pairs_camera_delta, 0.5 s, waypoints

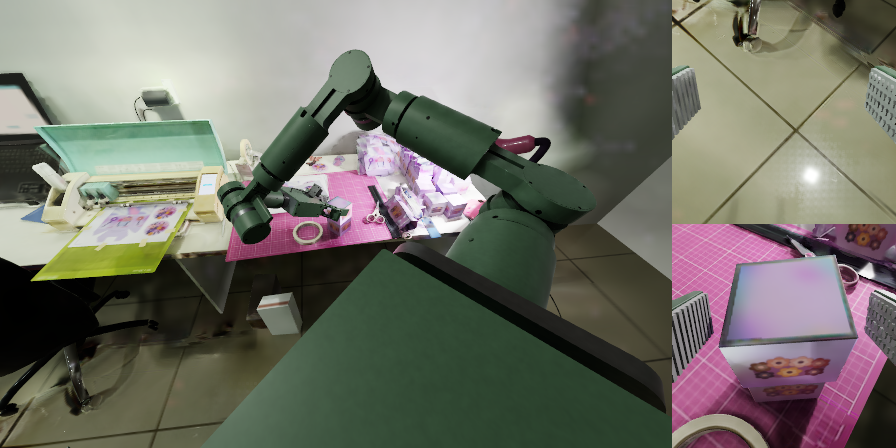R 2 -58 722, 59 -1 81, 70 50 -51, 80. L -693 589 543, -55 18 81, 65 -52 56, 85. Base. Head -49 46. Camera 581, -1 -71 -70

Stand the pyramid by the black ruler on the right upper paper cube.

R: position x=-8 y=-13 z=-24 rotation rx=-0.2 ry=-0.1 rz=-0.2 grip=+2 | L: position x=+0 y=+0 z=+0 | head pan=+0.2 tilt=+0.0
